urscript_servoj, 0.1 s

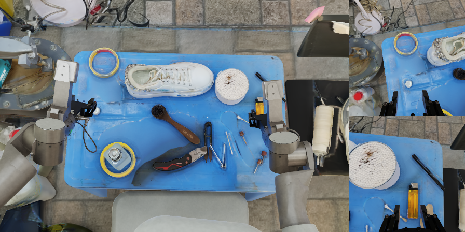R joints -11 6 -4 -92 2 45 0, 414 -226 68, 57 3 -82, 7 -100 1, 37. L joints -9 59 41 -113 -79 35 38, 415 260 186, 57 -10 -82, -17 -98 0, 44. Camera 104 20 1281, 24 0 -97, 0 -100 0
servoj([-0.1909, 0.1113, -0.0683, -1.6100, 0.0274, 0.7786, 0.0072]) # right
rq_move(120) # right
servoj([-0.1493, 1.0280, 0.7183, -1.9776, -1.3837, 0.6166, 0.6683]) # left
rq_move(97) # left

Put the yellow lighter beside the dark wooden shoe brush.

servoj([-0.1900, 0.0959, -0.0354, -1.6027, 0.0380, 0.7756, -0.0081]) # right
rq_move(94) # left
